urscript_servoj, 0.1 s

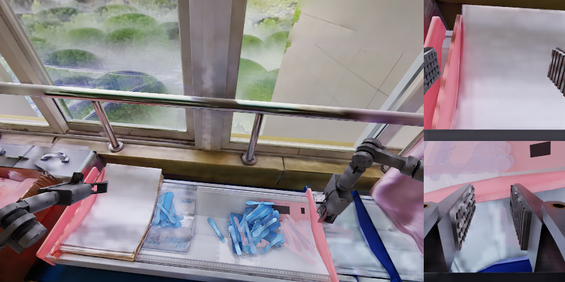R joints -64 49 50 -98 58 80 -29, 433 -419 83, 0 -6 -100, 97 -23 2, 29. L joints 94 90 -74 -112 12 60 -38, 481 439 161, 72 0 -69, 0 -100 -1, 81. Torso joints 205. Base. Camera 58 4 808, 72 1 -69, 4 -100 3
servoj([-1.1195, 0.8478, 0.8670, -1.7054, 1.0048, 1.4046, -0.5046]) # right
rq_move(162) # right
servoj([1.6396, 1.5775, -1.2951, -1.9478, 0.2058, 1.0466, -0.6611]) # left
rq_move(0) # left
set_torso([0.205])
set_base([0.000, 0.000, 0.0000])

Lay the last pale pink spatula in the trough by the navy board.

servoj([-1.1053, 0.8788, 0.8664, -1.7054, 0.9865, 1.4328, -0.4428]) # right
rq_move(161) # right
set_base([0.000, 0.000, -0.0001])
